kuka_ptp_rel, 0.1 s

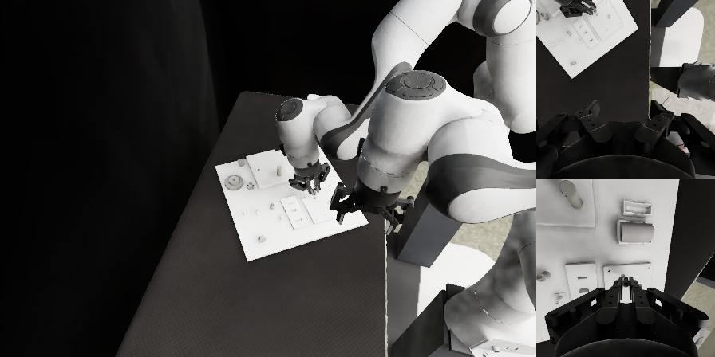R joints 19 25 8 -119 -4 127 40, 458 -15 64, -25 -13 -96, -79 -55 27, 11. L joints 0 -41 1 -154 0 113 45, 329 251 306, 0 -1 -100, -100 -1 0, 85. Camera 407 676 890, 18 -63 -75, -96 -27 0

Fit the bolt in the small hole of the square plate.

R: PTP_REL {A1 0.04, A2 0.32, A3 0.00, A4 0.04, A5 -0.06, A6 0.27, A7 0.07}
R: GRIP(0.0)
